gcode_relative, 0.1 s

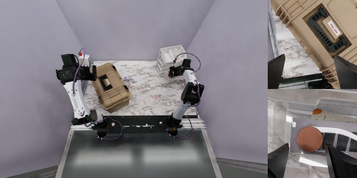R 471 -370 133, 66 25 -71, 34 -94 -2, 63. L 269 339 371, 70 -12 -71, -17 -99 0, 86. Camera -173 42 953, 49 -2 -87, -2 -100 1

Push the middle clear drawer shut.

T1 G91 G1 X10.5 Y-2.0 Z18.6 A-0.4 B-3.7 C0.1 S63.1
T2 G91 G1 X0.0 Y0.0 Z0.0 A0.0 B0.0 C0.0 S87.0
